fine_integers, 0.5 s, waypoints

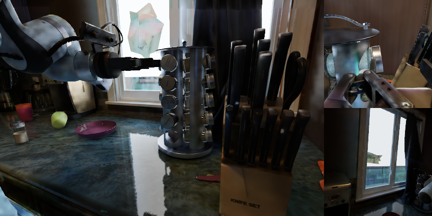R 336 -208 295, 18 -98 0, -98 -18 1, 69. Camera -47 -405 278, 88 42 -24, 42 -91 -4
33611,-20808,29457,13471,-11141,13376,6933

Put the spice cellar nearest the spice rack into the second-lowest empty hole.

30993,-1729,26157,16464,-13735,11019,6875
